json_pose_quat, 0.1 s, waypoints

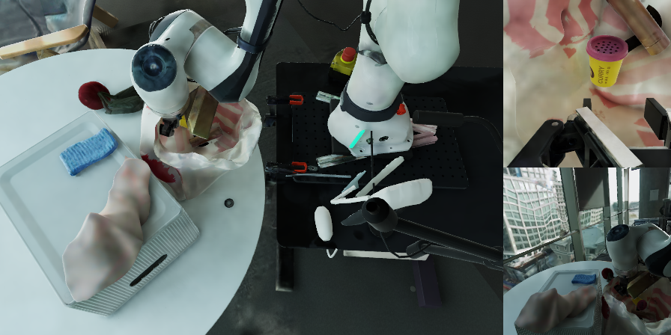R 465 32 101, 15 -40 -90, 23 90 -36, 56. Camera 243 514 777, 3 -45 -89, -100 -7 0
{"arm": {"position": [0.465, 0.032, 0.101], "rotation": [0.098, 0.100, 0.970, -0.197], "gripper": 0.056}}

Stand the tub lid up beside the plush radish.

{"arm": {"position": [0.464, 0.028, 0.100], "rotation": [0.104, 0.105, 0.968, -0.201]}}
